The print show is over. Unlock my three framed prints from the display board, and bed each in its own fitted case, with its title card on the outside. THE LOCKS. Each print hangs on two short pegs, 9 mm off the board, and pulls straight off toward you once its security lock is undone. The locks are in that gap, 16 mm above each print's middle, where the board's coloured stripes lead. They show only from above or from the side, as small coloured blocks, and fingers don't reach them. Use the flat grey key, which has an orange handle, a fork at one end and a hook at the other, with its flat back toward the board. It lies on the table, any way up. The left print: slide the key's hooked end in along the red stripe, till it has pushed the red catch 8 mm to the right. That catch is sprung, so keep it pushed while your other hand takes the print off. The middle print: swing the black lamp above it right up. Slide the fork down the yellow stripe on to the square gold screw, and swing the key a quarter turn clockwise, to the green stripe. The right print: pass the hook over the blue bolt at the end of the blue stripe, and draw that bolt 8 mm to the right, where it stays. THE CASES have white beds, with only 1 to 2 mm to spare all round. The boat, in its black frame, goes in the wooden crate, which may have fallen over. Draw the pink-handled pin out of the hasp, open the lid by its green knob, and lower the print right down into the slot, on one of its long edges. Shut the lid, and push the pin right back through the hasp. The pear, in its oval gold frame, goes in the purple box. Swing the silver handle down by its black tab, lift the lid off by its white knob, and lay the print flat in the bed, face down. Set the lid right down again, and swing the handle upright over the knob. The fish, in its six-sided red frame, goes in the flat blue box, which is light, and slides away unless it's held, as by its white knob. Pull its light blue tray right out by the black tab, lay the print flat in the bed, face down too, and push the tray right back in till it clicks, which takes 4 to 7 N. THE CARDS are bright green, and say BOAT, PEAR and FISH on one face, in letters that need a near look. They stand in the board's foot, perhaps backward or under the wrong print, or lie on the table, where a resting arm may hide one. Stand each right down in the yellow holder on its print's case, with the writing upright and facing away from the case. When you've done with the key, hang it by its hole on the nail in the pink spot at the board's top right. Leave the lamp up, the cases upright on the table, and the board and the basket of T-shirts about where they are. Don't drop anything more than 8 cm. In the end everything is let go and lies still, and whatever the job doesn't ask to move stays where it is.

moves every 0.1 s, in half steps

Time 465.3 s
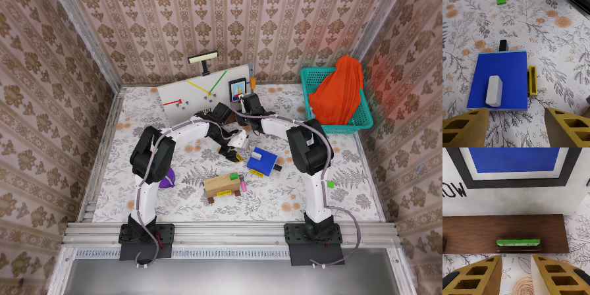C561 R520723415477569568595501530024 L520713360574562473459509409047

hold
R497502497
R497504497
R499504497
R500504496
R499502497
R499502497
R499502497
R500504496
R499504497498500499540
R499504497498500499540
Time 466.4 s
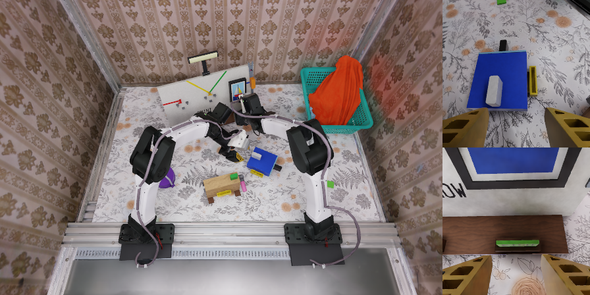C561 R520723416478569569595501530052 L520713360574562473459509409047

R499504497498500499531
R499504497498500499511
R496512505498500499506
R495518511
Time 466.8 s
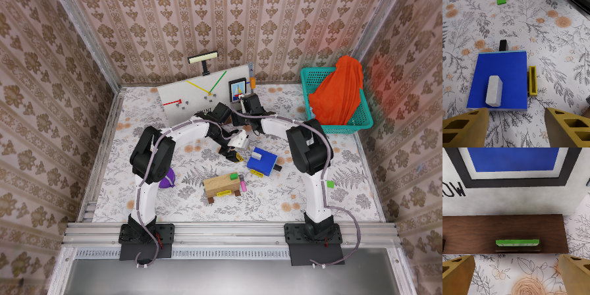C561 R520724415478570568595501530073 L520713360574562473459509409047

R494522515500498500500
R493506516
R491494520505500502500
R489486526509500504500
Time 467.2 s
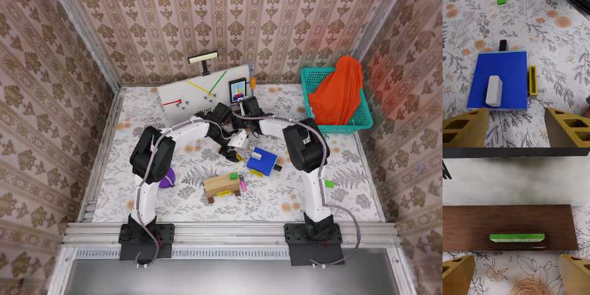C561 R520729416479572566595500531073 L520713360574562473459509409047

R490488528509500504500
R490494526507500503500
R491498525507500503500
R493492521507500503500
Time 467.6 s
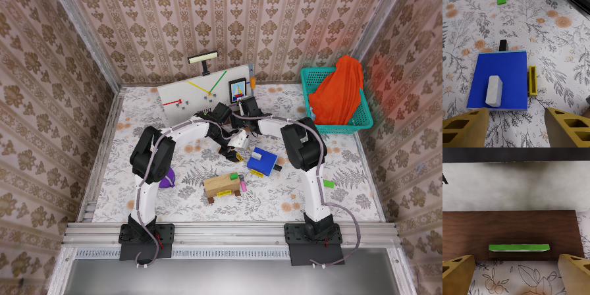C561 R519731418478571567595500531073 L520713360574562473459509409047

R495486517507500505500
R495480517507500505500
R495480515505500504500
R495482515505500504500
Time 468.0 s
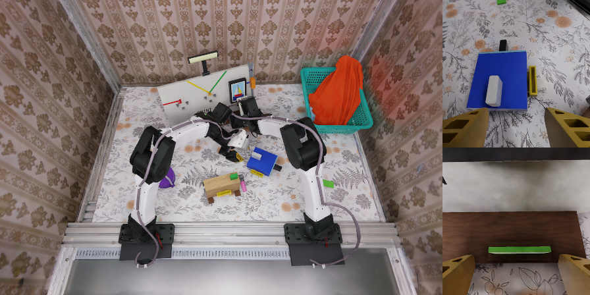C561 R518731418478570567595500531073 L520713360574562473459509409047

R496482514505500504500
R498488510
R499494506
R498496504
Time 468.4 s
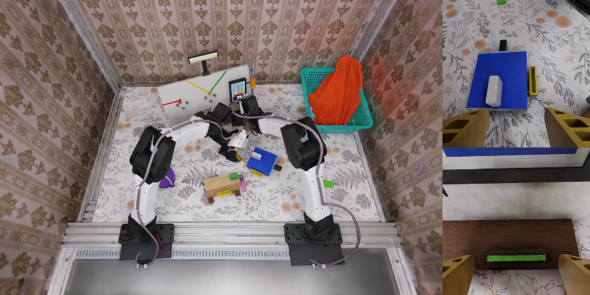C561 R519729420478569569595501530073 L520713360574562473459509409047

R497496501
hold
hold
hold
R498500499500500500462
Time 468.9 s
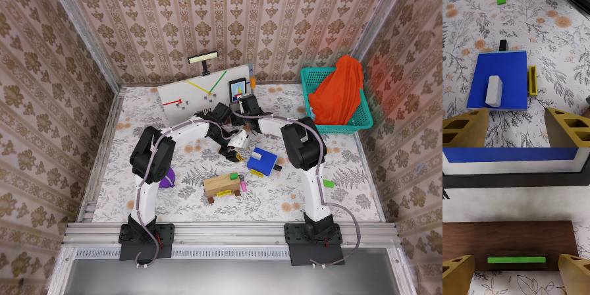C561 R518729420477569569595501530064 L520713360574562473459509409047

R498500499500500500462
R498500499500500500480
R498500499500500500492
R498500499500500500492
R498500499500500500492
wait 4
